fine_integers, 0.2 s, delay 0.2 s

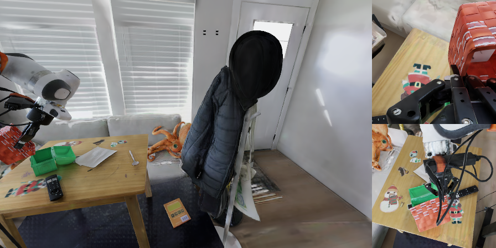R 505 236 161, -43 52 -74, 76 65 2, 3. Camera 15 -434 478, 92 2 -39, 3 -100 1
50529,23568,16054,-10159,-22246,-4206,337

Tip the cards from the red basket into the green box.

51214,22878,15513,-9589,-21093,-4582,23
